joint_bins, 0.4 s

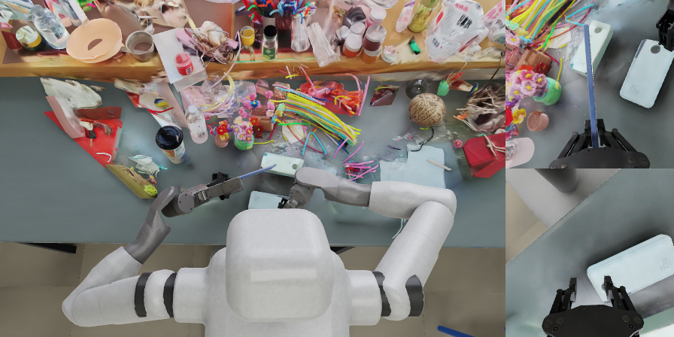R joints 58 39 -96 -109 -20 18 69, 252 -82 53, -10 10 -99, 59 81 2, 40. L joints 11 50 23 -123 2 29 -31, 349 108 118, 47 -55 -69, -88 -33 -34, 9. Camera 5 47 1256, 32 -1 -95, 0 -100 1

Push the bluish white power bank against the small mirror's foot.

143 111 111 132 124 108 130 143 74 119 148 160 118 132 72 0
